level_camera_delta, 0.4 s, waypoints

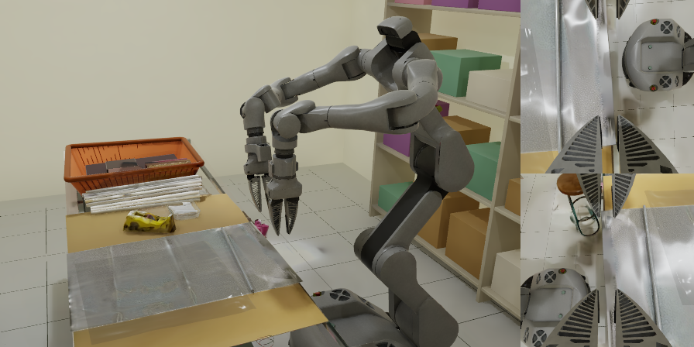R 15 723 1649, 12 91 -39, -96 0 -30, 27. L 69 722 1477, 0 100 -1, 96 0 29, 27. Base. Camera 841, 0 34 94, 100 0 0

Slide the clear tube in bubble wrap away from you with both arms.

R500500500500500500501 L500500500500500500501 B519506500
